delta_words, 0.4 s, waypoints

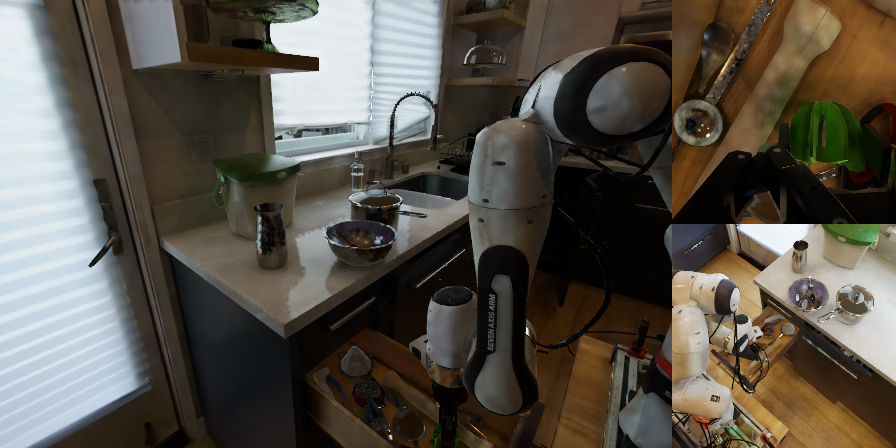R 236 669 488, 8 100 -1, -30 2 -95, 56. Camera 417, 0 36 93, 100 0 0

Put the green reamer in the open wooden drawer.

R right 1 down 12 cw 1 tipleft 1 close 34
